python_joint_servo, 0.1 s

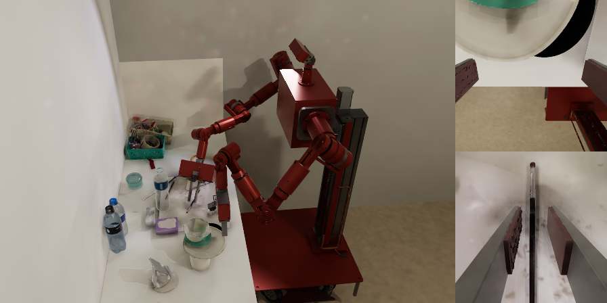R joints 156 -114 -115 -22 40 58 -44, 507 123 23, 25 59 -77, 92 -39 1, 22. L joints -129 -77 111 -112 -39 141 -41, 393 410 135, -3 0 -100, 0 -100 0, 94. Camera 500 1558 1260, -9 -82 -56, -99 11 0
right.servo_j([2.720, -1.984, -2.009, -0.385, 0.697, 1.012, -0.763])
right.gripper.move(0.022)
left.servo_j([-2.248, -1.336, 1.943, -1.950, -0.683, 2.458, -0.715])
left.gripper.move(0.094)

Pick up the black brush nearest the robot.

right.servo_j([2.735, -1.991, -2.011, -0.361, 0.689, 1.020, -0.755])
right.gripper.move(0.020)
